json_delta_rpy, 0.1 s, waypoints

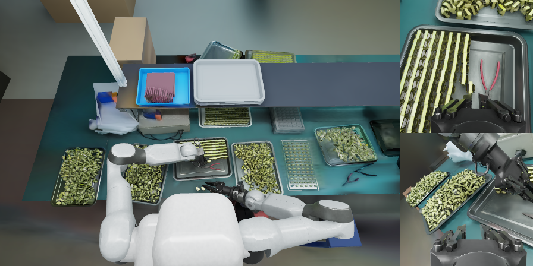R 260 -90 134, 34 81 -47, 65 -56 -51, 28. L 422 -109 41, 6 -43 -90, -99 -17 1, 15. Camera 67 -36 1339, 40 -2 -92, -2 -100 2

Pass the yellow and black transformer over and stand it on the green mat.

{"right": {"position": {"x": 0.2, "y": -0.5, "z": -0.4}, "rotation": {"roll": 0.1, "pitch": 0.1, "yaw": 0.1}}, "left": {"position": {"x": 7.7, "y": 2.2, "z": -16.6}, "rotation": {"roll": 0.9, "pitch": -0.5, "yaw": 0.1}, "grip": 0.17}}
